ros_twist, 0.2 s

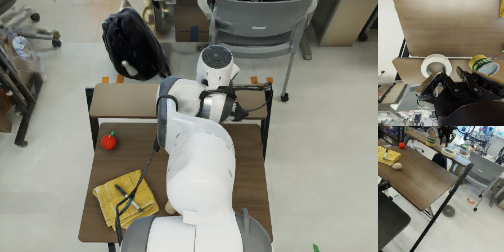R 828 -25 184, 25 2 -97, -9 100 0, 41. Camera 245 2 1034, 51 3 -86, 5 -100 -1

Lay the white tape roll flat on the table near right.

twist: {linear: {x: 0.032, y: 0.003, z: -0.077}, angular: {x: 0.00, y: 0.00, z: 0.00}}
gripper: {position: 0.040}
